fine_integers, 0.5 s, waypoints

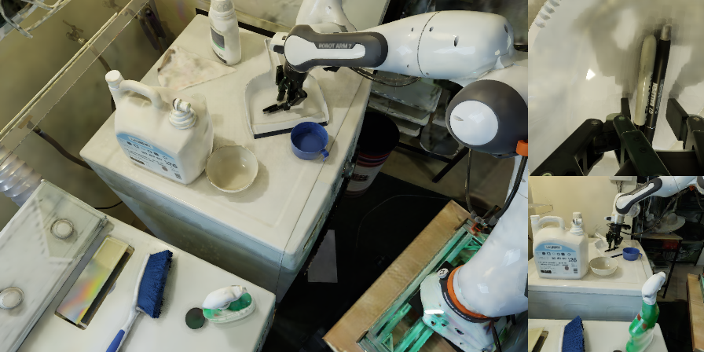R 696 -38 148, 5 26 -97, -97 24 1, 40. Camera 222 453 969, 35 -30 -89, -65 -76 0
69627,-3809,14757,-18087,23039,2496,4011

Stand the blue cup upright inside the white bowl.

66912,-2655,21405,-18202,23062,2453,4039
